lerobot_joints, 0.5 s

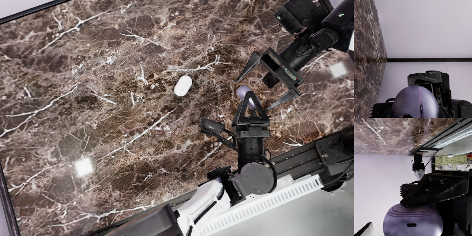R joints 28 93 64 -52 -69 101, 212 -134 193, -32 88 -34, -94 -33 2, 89. L joints -84 131 78 64 -63 -83, 206 -118 187, 94 -35 6, -4 6 100, 48. Camera 126 91 766, 17 -7 -98, -37 -93 0
{"right_j1.pos": 27.6, "right_j2.pos": 92.8, "right_j3.pos": 64.1, "right_j4.pos": -52.1, "right_j5.pos": -69.2, "right_j6.pos": 101.0, "right_grip.pos": 94, "left_j1.pos": -84.3, "left_j2.pos": 131.4, "left_j3.pos": 77.6, "left_j4.pos": 63.8, "left_j5.pos": -63.1, "left_j6.pos": -82.6, "left_grip.pos": 51}

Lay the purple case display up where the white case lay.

{"right_j1.pos": 19.6, "right_j2.pos": 91.0, "right_j3.pos": 62.3, "right_j4.pos": -54.7, "right_j5.pos": -69.4, "right_j6.pos": 98.4, "right_grip.pos": 94, "left_j1.pos": -83.9, "left_j2.pos": 125.9, "left_j3.pos": 65.2, "left_j4.pos": 69.7, "left_j5.pos": -56.7, "left_j6.pos": -76.2, "left_grip.pos": 47}
